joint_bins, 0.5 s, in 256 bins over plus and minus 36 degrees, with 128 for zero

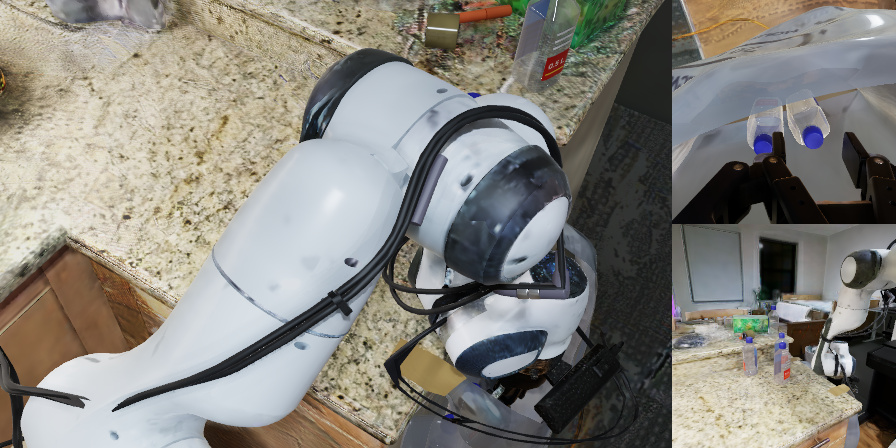R joints -18 47 -2 -127 22 174 -111, 451 -211 -183, 1 -1 -100, -94 34 -1, 47. Camera -97 -211 874, 54 29 -79, 47 -88 0

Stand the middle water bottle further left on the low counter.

159 50 90 99 105 77 148 132
